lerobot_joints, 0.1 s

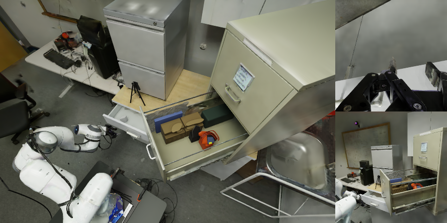R joints 93 53 -43 -126 -29 167 118, 446 345 -129, 58 -29 -76, 44 90 -1, 46. Camera 108 -350 1098, 49 28 -82, 50 -87 0
{"j1.pos": 93.4, "j2.pos": 53.3, "j3.pos": -43.2, "j4.pos": -125.7, "j5.pos": -29.1, "j6.pos": 166.8, "j7.pos": 117.9, "grip.pos": 57}

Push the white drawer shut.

{"j1.pos": 91.2, "j2.pos": 55.2, "j3.pos": -44.0, "j4.pos": -122.2, "j5.pos": -29.7, "j6.pos": 166.9, "j7.pos": 117.2, "grip.pos": 56}
